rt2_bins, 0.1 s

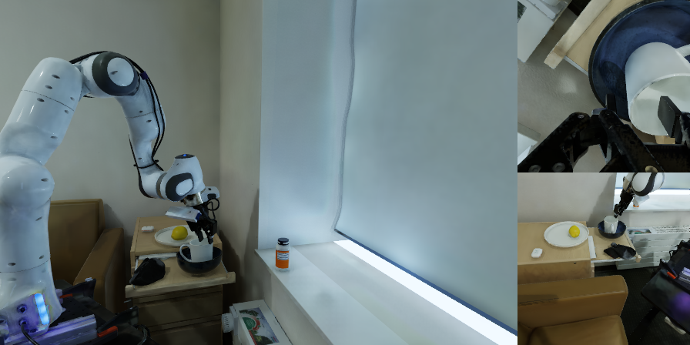R 583 18 130, 28 3 -96, -9 100 1, 43. Camera -217 -859 547, 78 61 -13, 61 -79 -1

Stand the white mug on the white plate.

0 128 128 128 128 128 128 127
